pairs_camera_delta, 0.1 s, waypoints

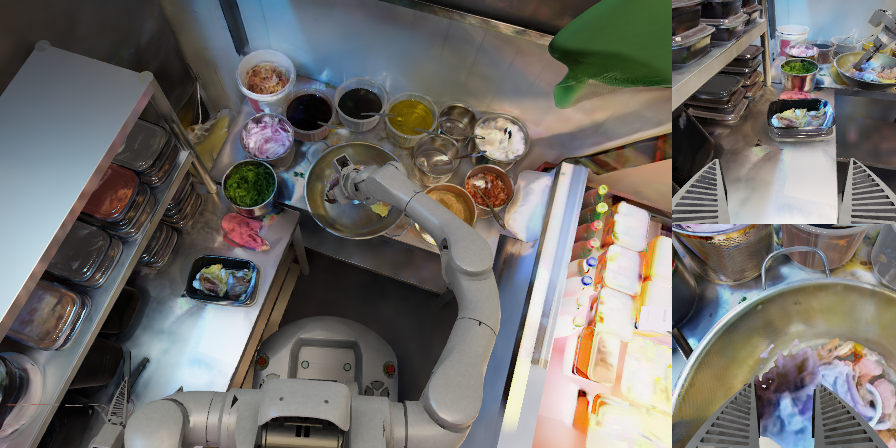R 9 -111 1439, -23 -4 97, 85 -50 18, 54. L -428 383 1063, 11 -57 81, 99 13 -5, 119. Camera 1407, 0 -34 -94

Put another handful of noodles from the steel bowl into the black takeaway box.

R: position x=-29 y=+4 z=-16 rotation rx=-0.1 ry=+0.1 rz=-0.7 grip=-1 | L: position x=+0 y=+0 z=+0 rotation rx=+0.6 ry=+0.3 rz=-0.2
